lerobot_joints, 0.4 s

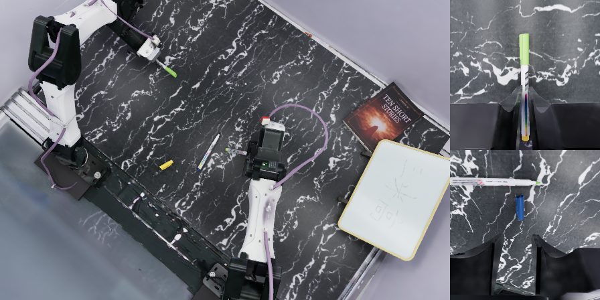R joints 28 102 72 -44 -1 1, 311 -134 72, 24 14 -96, 48 -88 -1, 40. L joints 18 127 90 -67 46 114, 384 330 21, 7 -74 -67, -100 -2 -8, 9. Camera 159 -132 1101, 13 11 -99, 64 -77 0
{"right_j1.pos": 28.4, "right_j2.pos": 102.4, "right_j3.pos": 71.9, "right_j4.pos": -43.9, "right_j5.pos": -1.1, "right_j6.pos": 1.0, "right_grip.pos": 45, "left_j1.pos": 18.5, "left_j2.pos": 127.4, "left_j3.pos": 90.2, "left_j4.pos": -66.6, "left_j5.pos": 45.7, "left_j6.pos": 114.3, "left_grip.pos": 10}

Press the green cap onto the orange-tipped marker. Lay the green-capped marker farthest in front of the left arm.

{"right_j1.pos": 28.5, "right_j2.pos": 102.4, "right_j3.pos": 71.9, "right_j4.pos": -44.6, "right_j5.pos": -0.8, "right_j6.pos": 1.0, "right_grip.pos": 45, "left_j1.pos": 18.9, "left_j2.pos": 127.7, "left_j3.pos": 89.4, "left_j4.pos": -70.8, "left_j5.pos": 46.2, "left_j6.pos": 115.1, "left_grip.pos": 0}
